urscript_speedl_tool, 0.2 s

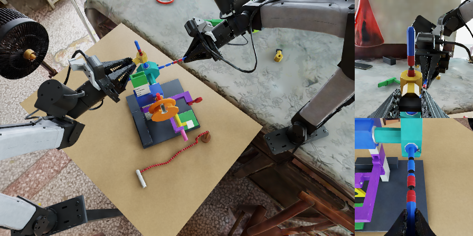R 18 544 406, -82 49 -31, -35 1 94, 8. L -133 473 337, 79 -15 59, 60 -2 -80, 21. Camera 709, -2 93 37, 100 2 0

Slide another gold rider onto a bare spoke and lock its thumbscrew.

speedl(in_tool([0.000, 0.000, 0.000, 0.00, 0.00, 0.00]), a=5) # right
rq_move(242) # right
speedl(in_tool([0.003, 0.000, 0.001, 0.00, 0.00, 0.00]), a=5) # left
rq_move(232) # left
